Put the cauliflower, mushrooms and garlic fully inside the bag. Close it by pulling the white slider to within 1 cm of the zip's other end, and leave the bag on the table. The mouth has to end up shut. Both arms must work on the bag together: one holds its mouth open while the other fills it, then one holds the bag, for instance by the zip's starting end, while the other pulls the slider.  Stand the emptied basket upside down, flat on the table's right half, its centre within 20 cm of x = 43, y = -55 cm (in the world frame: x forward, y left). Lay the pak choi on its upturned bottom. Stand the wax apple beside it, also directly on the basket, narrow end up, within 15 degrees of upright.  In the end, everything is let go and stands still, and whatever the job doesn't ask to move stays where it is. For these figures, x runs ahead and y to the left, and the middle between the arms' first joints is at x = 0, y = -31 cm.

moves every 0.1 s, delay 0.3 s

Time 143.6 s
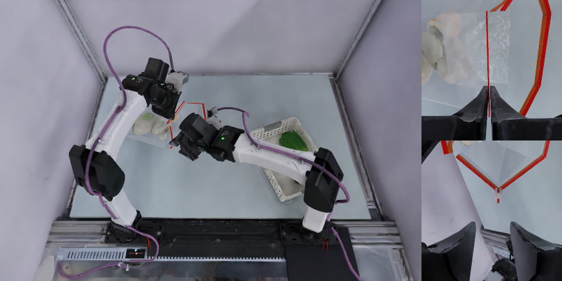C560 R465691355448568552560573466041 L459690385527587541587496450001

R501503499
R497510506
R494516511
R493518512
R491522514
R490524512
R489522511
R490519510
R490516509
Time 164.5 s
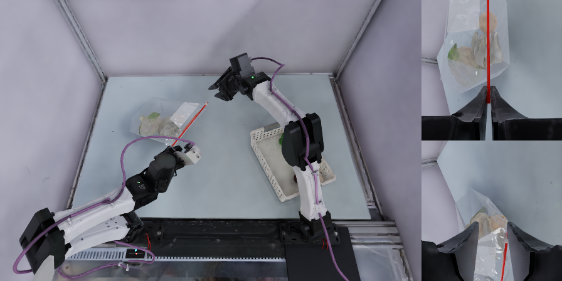C560 R497700421453566558557573463034 L458703361519535592557572461002

R536500426492478482507 L481507518505499494498
R547515422489476477507 L480511519505500495498
R551527418486474474508 L483518518504499498498
R551532414484472472500 L487523516502499502498
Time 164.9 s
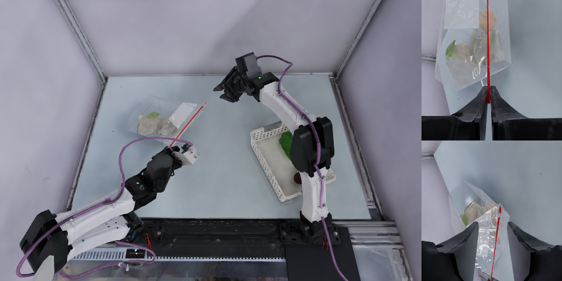C560 R504692413454567558564570470036 L453707363517534592557573462002

R551531413484471472506 L492527513501496505498
R552528413485471472505 L493531511500493507498
R554525413485471472507 L491534508500490509498
R555524414485472472500 L488536506499488510497
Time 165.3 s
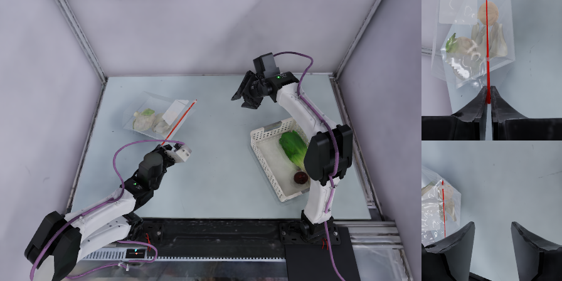C560 R523696401464579550583551478044 L446713368513532594555576466003

R556523415485472472506 L489523503501490506496
R556525416484472473500 L491510502502492501496
R557524417484472473506 L494497502504494497496
R557524418483473473500 L497494502504495496496
